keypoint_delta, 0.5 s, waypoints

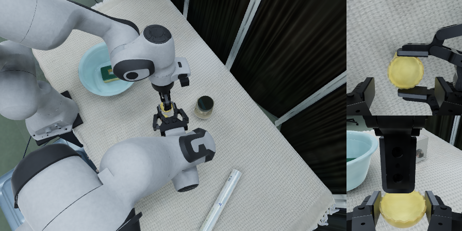R -21 903 308, -22 34 91, 97 0 23, 44. L -27 859 324, 3 98 -17, 23 -17 -96, 62. Camera 1039, 1 96 29, 100 -1 0

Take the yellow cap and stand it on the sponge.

R500500500539500509461500491 L504537493500499495498500504
